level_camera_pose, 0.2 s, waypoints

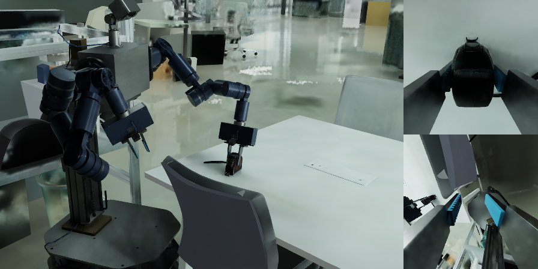R -214 616 1509, 32 93 20, -85 37 -37, 38. L 137 796 1842, -16 95 -26, -84 1 54, 42. Camera 852, 0 34 94, 100 0 0
R447654627532593520415537463038 L534699711484595474416501554042

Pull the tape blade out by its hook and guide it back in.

R446653628532593521414537466037 L533699712482595475420501560000
